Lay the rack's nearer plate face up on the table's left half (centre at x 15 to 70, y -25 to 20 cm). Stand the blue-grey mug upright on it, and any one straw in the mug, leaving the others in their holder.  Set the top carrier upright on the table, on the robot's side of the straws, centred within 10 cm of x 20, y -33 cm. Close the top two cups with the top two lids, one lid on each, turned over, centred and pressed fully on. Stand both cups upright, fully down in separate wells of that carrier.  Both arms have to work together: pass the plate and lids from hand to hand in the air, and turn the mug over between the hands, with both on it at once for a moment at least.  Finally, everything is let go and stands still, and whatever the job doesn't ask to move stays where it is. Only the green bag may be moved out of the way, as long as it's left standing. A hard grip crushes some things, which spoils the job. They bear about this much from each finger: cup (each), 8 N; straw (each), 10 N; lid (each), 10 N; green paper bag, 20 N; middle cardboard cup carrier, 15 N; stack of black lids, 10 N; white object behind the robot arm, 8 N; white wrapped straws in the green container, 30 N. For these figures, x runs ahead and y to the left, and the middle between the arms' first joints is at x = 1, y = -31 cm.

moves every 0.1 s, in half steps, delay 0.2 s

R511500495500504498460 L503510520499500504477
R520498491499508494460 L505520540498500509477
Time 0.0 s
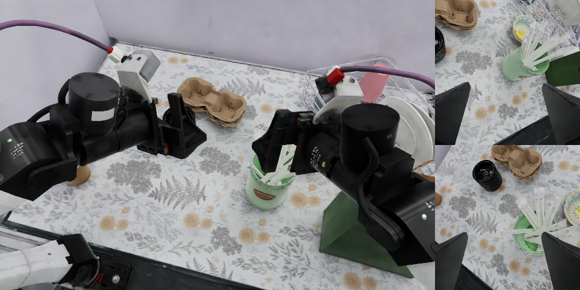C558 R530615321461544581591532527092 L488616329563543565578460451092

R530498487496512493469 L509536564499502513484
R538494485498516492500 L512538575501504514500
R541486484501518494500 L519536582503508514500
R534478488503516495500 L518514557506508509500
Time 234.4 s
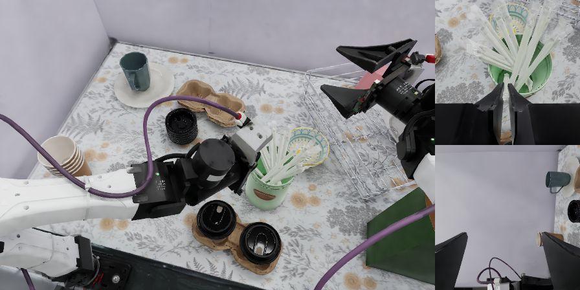C558 R559605356439500580498600498092 L524643326570538560564502423006

L475432479
L467412473
L463400466
L460402460
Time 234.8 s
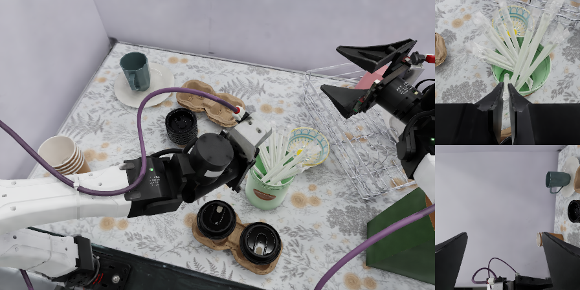C558 R559605356439500580498600498092 L521636325570538561565502424006

L455406459
L451410458498502507500
L449402457498502507500
L444396454498502507500
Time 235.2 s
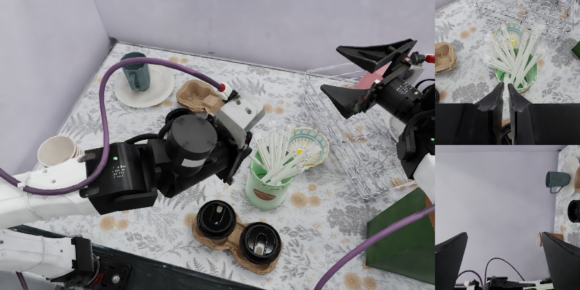C558 R559605356439500580498600498092 L517617321571535561565501424006

L435396462496496507500
L428400472494490510500
L424444508493484514500
L427490540492480516500
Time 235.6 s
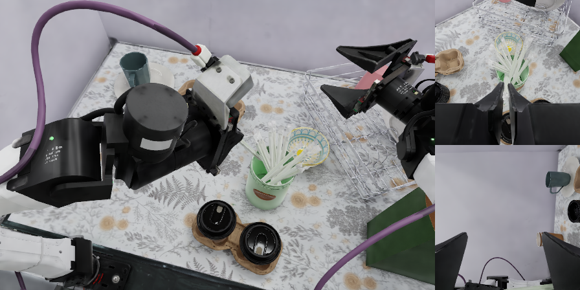C558 R559605356439500580498600498092 L510594316572532562565499424006

L433536563491478521500
L453542552490484519500
L464530546493492512500
L468524547494496508500
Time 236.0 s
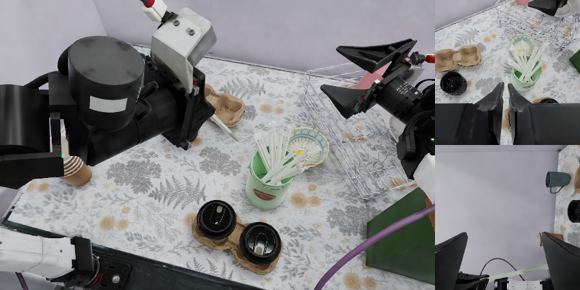C558 R559605356439500580498600498092 L499590324561536570575500434006

L461520563495494505500
L470518548497498505500
L473520543497502505500
L476524545497502505500
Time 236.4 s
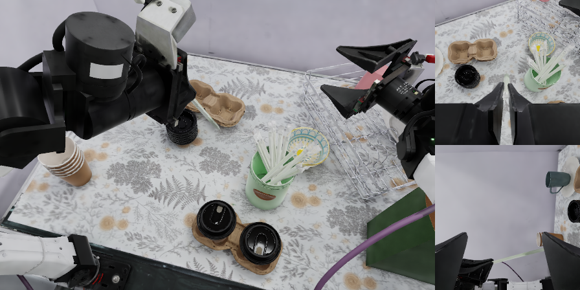C558 R559605356439500580498600498092 L491592334554539575581499442006

L465526562497500505500
L477524549
L481522550499502504500
L486522553499504504500
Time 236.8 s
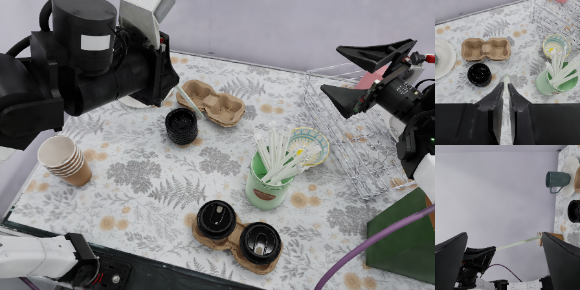C558 R559605356439500580498600498092 L483593343548541577585499447006

L477526569499500504500
L483524559
L485520557500502502500
L483518559500504502500
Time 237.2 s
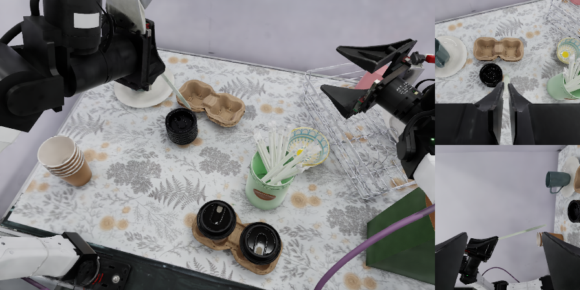C558 R559605356439500580498600498092 L477595352543543579588500453006

L472518572500500502500
L479516560
L483508559502502501500
L481498560504502499500
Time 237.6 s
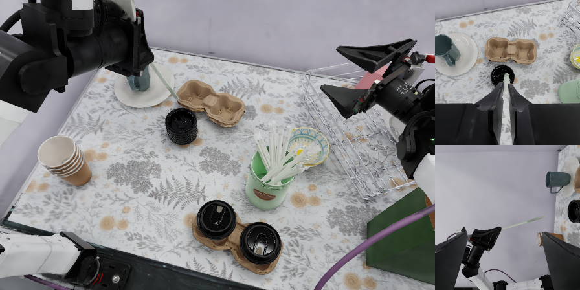C558 R559605356439500580498600498092 L470599361537546580591500458006

L466494574506498499500
L476494561506500499500
L477496559506500501500
L476492561506502501500
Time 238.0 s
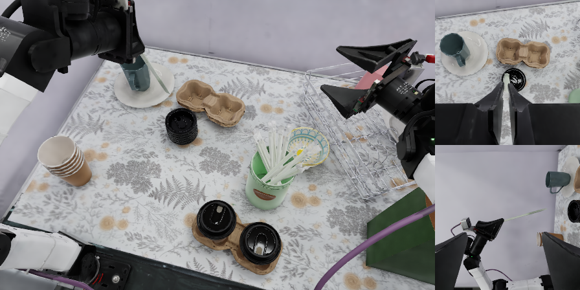C558 R559605356439500580498600498092 L464601370532548582593499463006

L464488574506498501500
L470492563506498501500
L473498560504500501500
L471498560504500501500
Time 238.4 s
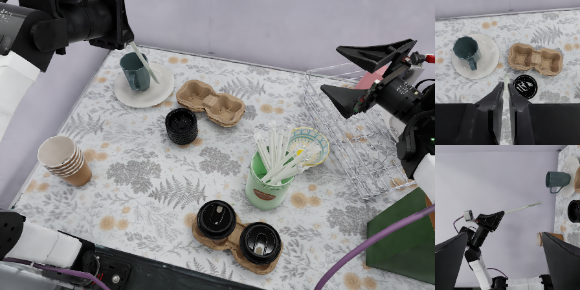C558 R559605356439500580498600498092 L457601380527548583595500469006

L460490573506496501500
L467496559
L469502559502496501500
L469500559502496501500
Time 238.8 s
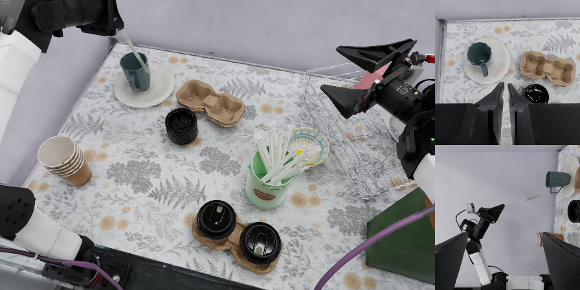C558 R559605356439500580498600498092 L450601389522548585597500475006

L460494567502494501500
L466504555
L474518547497496503500
L486524536495496503500
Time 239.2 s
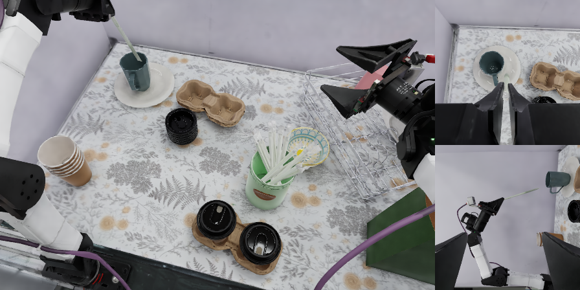C558 R559605356439500580498600498092 L444599399516547587598500481006

L489520533497496503500
L487518532497494503500
L484518528498494500500
L483516525498494500500
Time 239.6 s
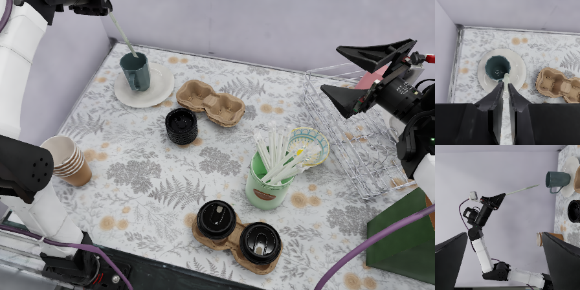C558 R559605356439500580498600498092 L442602404514548586599501483006

L487514522
L489510523500494500500
L491510523
L491512521500494500500
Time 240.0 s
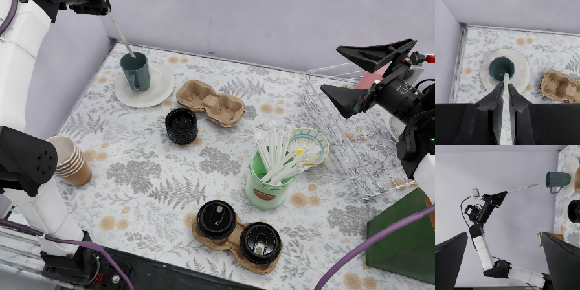C558 R559605356439500580498600498092 L440604407511549586599502486006

L492510516
L493506514
L494502510
L496500509
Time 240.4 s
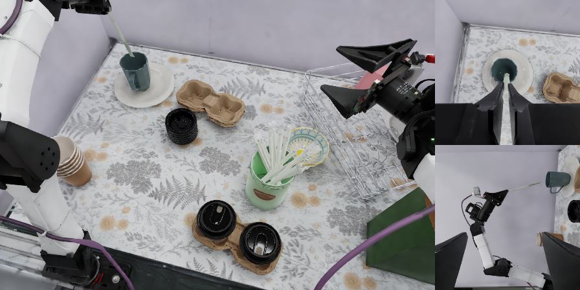C558 R559605356439500580498600498092 L440605408509550586599502488006

L498502507
L498502507
L498504507
L499504506
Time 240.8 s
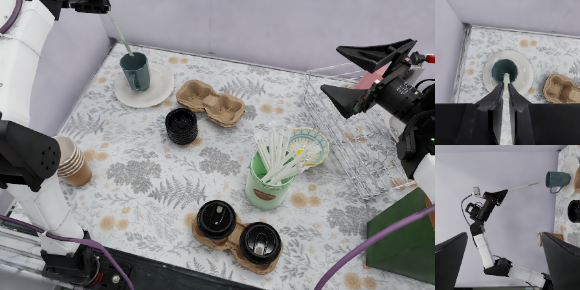C558 R559605356439500580498600498092 L439605408509550586599502489006

L501502506
L503500503
L503498503
L502498501
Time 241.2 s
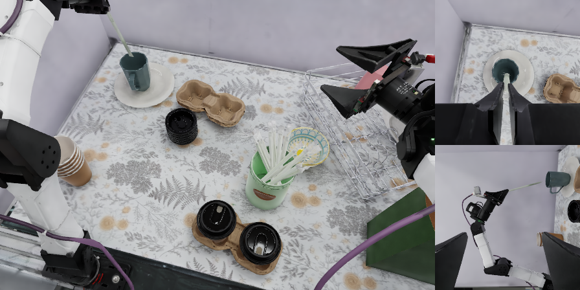C558 R559605356439500580498600498092 L439606409508550586599502489006

hold
hold
hold
hold
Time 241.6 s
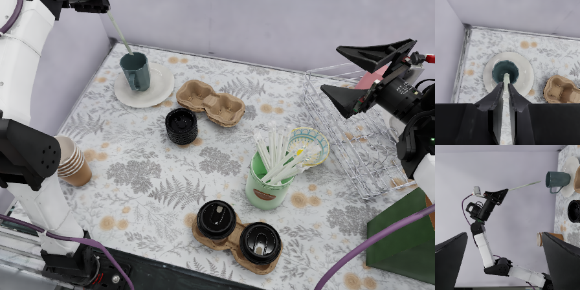C558 R559605356439500580498600498092 L439605410509549587599502489006

L501504498
L501504498
L500504498
hold
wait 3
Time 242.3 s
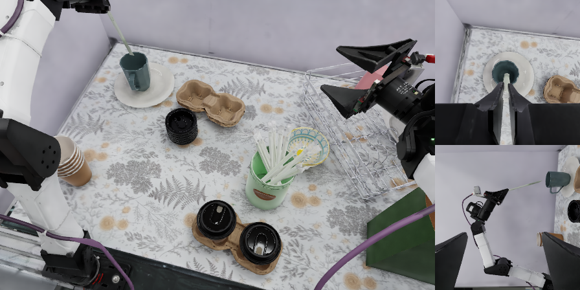C558 R559605356439500580498600498092 L439606410509549587599502489006

hold
L500510500
L500520500
L500542502
L500544502
L501534504512500497500
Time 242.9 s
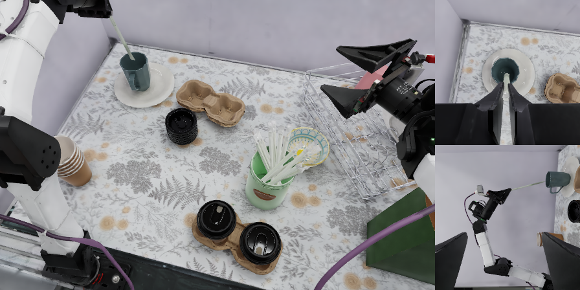C558 R559605356439500580498600498092 L439613410508554584599502489006

L502524508518500496500
L501520514520500497500
L502524516519500495500
L502528518518500496500
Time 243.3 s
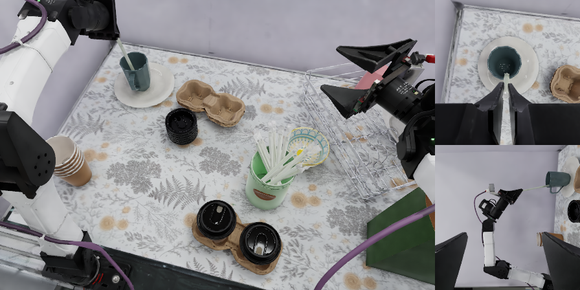C558 R559605356439500580498600498092 L439627409508556582599502489006

L500530518518500496500
L502516516516500496500
L501502512516500496500
L502488508512500497500
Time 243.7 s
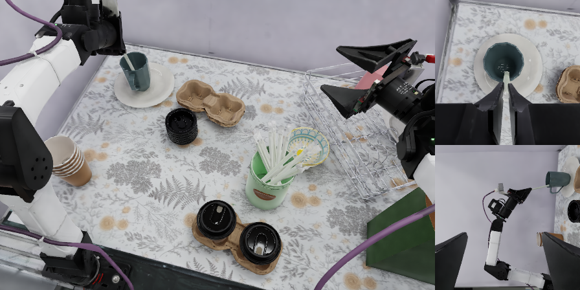C558 R559605356439500580498600498092 L439638411508554584599501489006

L501486504510500498500
L500484500506500499534
L500484498506500499534
L500484498504500499525
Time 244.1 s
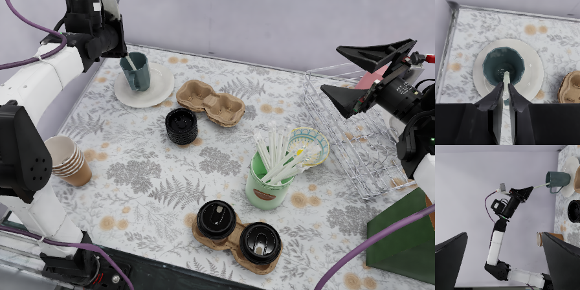C558 R559605356439500580498600498092 L439639412508551586599501490014

L500482498
L500480498
L500482498
L500482498
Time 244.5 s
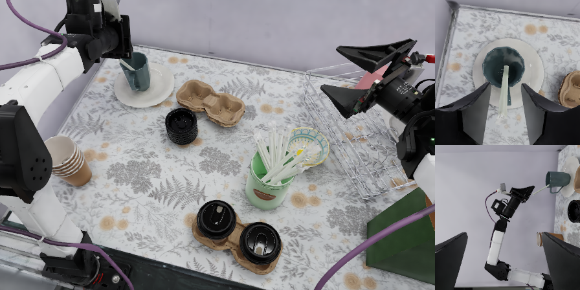C558 R559605356439500580498600498092 L439639412508551586599501490039

L500488500
L500494500
L499490494
L499482488
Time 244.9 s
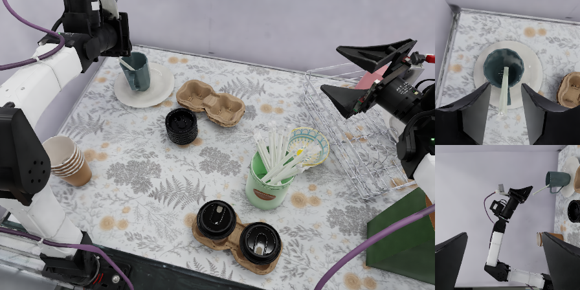C558 R559605356439500580498600498092 L439636412508549587599501490039

L497458470
L497440451
L493426430
L493420417
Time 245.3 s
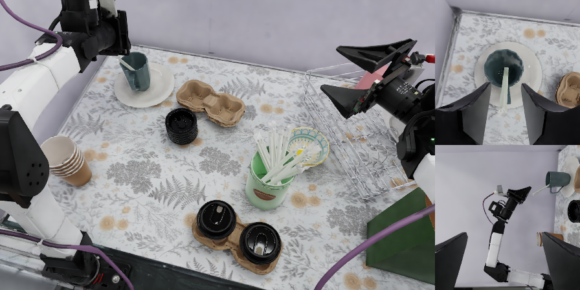C558 R559605356439500580498600498092 L439632409508548587599501490039

L491424403
L489432396494500499500
L490440389490500500500
L489448385488500501500
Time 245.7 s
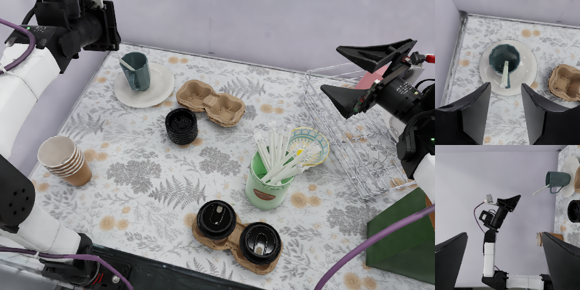C558 R559605356439500580498600498092 L437617397509545589599501490039

L493478419486500501500
L495500454486500501500
L499520486486500501500
L500530500486500501500
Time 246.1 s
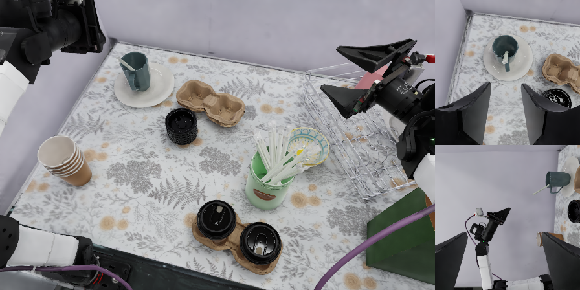C558 R559605356439500580498600498092 L436606383509543590599501490039

L500526502488502501500
L501524504490500500500
L501520506490500500500
L501514506494500499500
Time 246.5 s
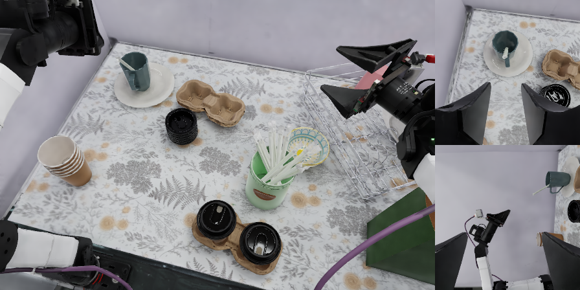C558 R559605356439500580498600498092 L436608382508546588600501490039

L503506503
hold
L502494500
L502494500
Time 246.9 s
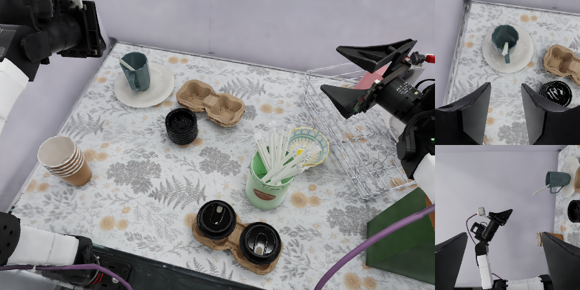C558 R559605356439500580498600498092 L436611382508550586600500490039

L502494500
L500494500
L502496500
L500496500
L500496500
L500496500
L500496500
L500496500
L500496500
L500496500
L500496500
L500496500
L500496500
L500496500
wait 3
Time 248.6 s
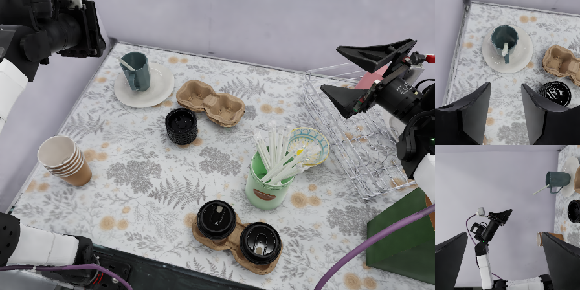C558 R559605356439500580498600498092 L436610382509549587600500490039

done
